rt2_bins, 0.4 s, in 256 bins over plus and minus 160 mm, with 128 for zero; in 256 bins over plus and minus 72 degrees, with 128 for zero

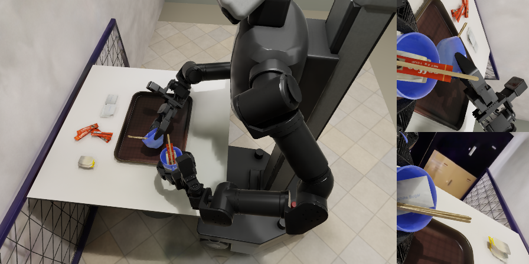R 395 87 97, 32 88 -35, 52 -47 -71, 84. L 295 160 113, 56 -75 -34, -80 -60 0, 84. Camera 93 697 1053, 10 -58 -81, -99 -16 0

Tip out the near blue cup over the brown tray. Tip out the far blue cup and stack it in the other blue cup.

0 128 128 129 148 197 108 63 128 128 128 128 128 128 63
